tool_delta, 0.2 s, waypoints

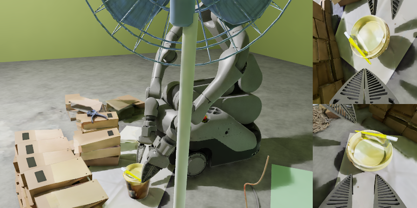R -61 824 1302, -11 85 -52, -98 0 20, 61. L -61 779 1109, -50 86 4, 85 48 20, 0. Camera 936, 0 34 94, 100 0 0

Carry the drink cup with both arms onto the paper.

R500500500500500500501 L493501499500498500500
